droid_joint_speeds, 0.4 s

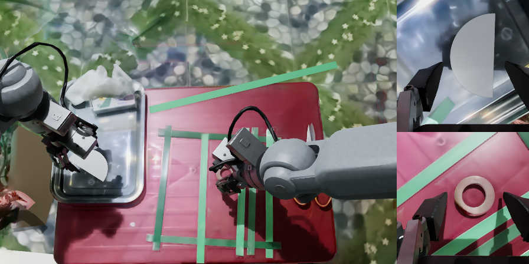R joints 19 49 -101 107 91 -21 23, 375 -91 19, 24 28 -93, 77 -64 0, 63. L joints 10 -41 46 -83 7 -6 71, 416 226 24, -15 -23 -96, -84 54 0, 70. Camera 96 -20 1033, 35 -1 -94, -2 -100 0

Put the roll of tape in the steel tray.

[-0.01, 0.01, 0.00, -0.01, 0.00, 0.01, 0.00, 0.36, -0.09, 0.00, 0.17, 0.03, -0.06, -0.01, -0.09, 0.29]
